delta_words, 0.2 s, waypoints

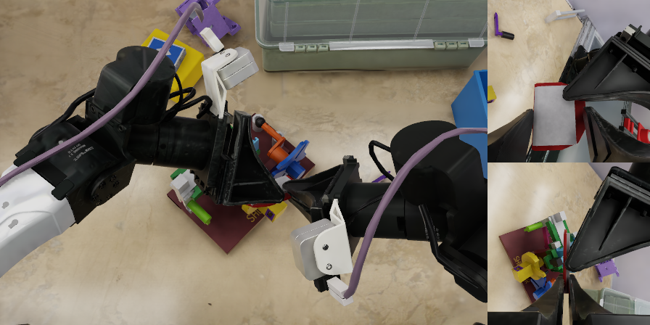R 47 581 195, -89 44 16, -21 -68 70, 6. L 18 583 211, 91 40 5, 35 -71 -61, 57. Camera 849, -1 93 38, 100 1 0

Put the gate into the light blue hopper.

R close 6 L close 35
